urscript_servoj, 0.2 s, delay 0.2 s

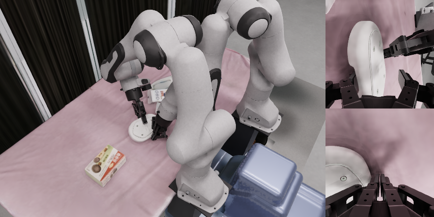R joints 57 23 2 -148 -2 193 133, 258 198 25, 18 33 -93, -89 45 -1, 3. L joints -16 23 0 -126 7 103 50, 339 187 66, -67 30 -68, -62 28 73, 61. Camera -231 731 1086, 41 -50 -76, -76 -65 1
servoj([0.9998, 0.4063, 0.0332, -2.5857, -0.0374, 3.3748, 2.3128]) # right
rq_move(245) # right
servoj([-0.2733, 0.4066, 0.0069, -2.2006, 0.1183, 1.7911, 0.8693]) # left
rq_move(72) # left

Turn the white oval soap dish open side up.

servoj([1.0268, 0.3977, 0.0303, -2.5972, -0.0268, 3.3764, 2.3234]) # right
servoj([-0.2646, 0.6104, 0.0213, -1.9197, 0.0484, 1.3824, 0.8330]) # left
rq_move(135) # left
